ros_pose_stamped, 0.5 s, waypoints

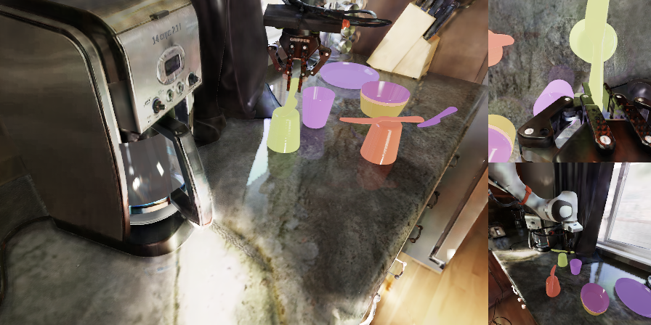R 624 -47 122, 1 -1 -100, 90 44 0, 20. Camera 256 542 424, 52 -60 -60, -75 -67 1
pose: {position: {x: 0.6240, y: -0.0467, z: 0.1225}, orientation: {x: 0.528, y: 0.849, z: -0.003, w: 0.006}}
gripper: {position: 0.0201}

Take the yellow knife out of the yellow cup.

pose: {position: {x: 0.5521, y: -0.1182, z: 0.1305}, orientation: {x: 0.695, y: 0.719, z: 0.001, w: -0.003}}
gripper: {position: 0.0001}
